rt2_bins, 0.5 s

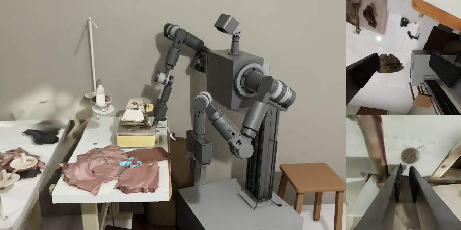R 359 -275 23, 33 -6 -94, 20 98 1, 13. L 379 415 87, 1 1 -100, 2 -100 -1, 86. Camera 950 1679 845, -32 -88 -34, -94 34 0

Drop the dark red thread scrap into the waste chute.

0 128 125 127 128 128 128 201 128 128 128 128 128 128 0
